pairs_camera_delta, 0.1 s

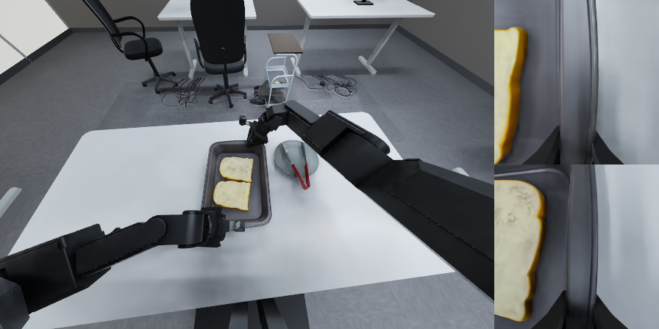R 6 -91 624, -57 53 63, -3 -78 63, 16. L -77 203 464, 31 34 89, 2 93 -37, 19. Base. Camera 562, 0 -49 -87

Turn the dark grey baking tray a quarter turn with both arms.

R: position x=-3 y=+1 z=+4 rotation rx=+0.3 ry=-0.2 rz=-0.4 grip=-16 | L: position x=+6 y=-2 z=+3 rotation rx=+0.8 ry=+0.4 rz=-1.1 grip=-19 | base forward=+0 left=+0 turn_left=+0.0
